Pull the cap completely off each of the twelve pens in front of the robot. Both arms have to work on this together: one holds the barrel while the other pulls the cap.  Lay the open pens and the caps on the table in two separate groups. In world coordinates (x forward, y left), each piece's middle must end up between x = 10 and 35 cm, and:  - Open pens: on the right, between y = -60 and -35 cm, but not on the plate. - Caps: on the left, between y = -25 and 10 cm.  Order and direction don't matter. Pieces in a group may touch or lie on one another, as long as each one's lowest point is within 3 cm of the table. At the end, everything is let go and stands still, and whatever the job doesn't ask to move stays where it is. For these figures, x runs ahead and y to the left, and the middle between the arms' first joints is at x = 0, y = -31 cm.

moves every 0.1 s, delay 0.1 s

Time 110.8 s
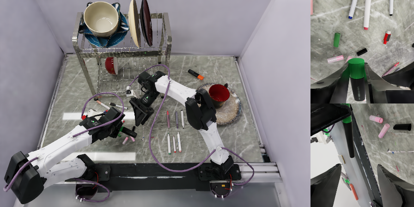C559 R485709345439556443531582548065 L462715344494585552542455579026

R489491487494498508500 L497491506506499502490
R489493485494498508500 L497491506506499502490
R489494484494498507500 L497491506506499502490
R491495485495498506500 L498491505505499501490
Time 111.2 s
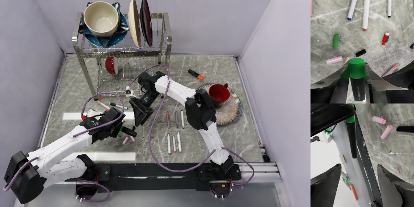C559 R484709344439553442529584547065 L461714344492584554541454578025

R491492488495498506500 L499493504504500501490
R493491490495499506500 L500495503
R493490490495499505500 L501496502
R493490490495499505500 L502497501
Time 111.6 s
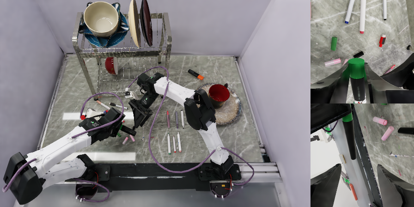C559 R484710344439553442528584547065 L461713345491582556542452577025

R494490490495499505500 L502497501
R494491491495499504500 L502498501
R496493493497499503500 L502498501
R498495496498499502500 L502498501
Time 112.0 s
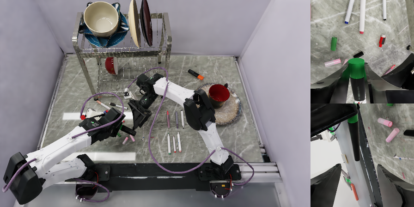C559 R482709342438550439525586544065 L461713345491582556542452577025

R499497499 L502497501
R500498500 L501498501
hold
hold
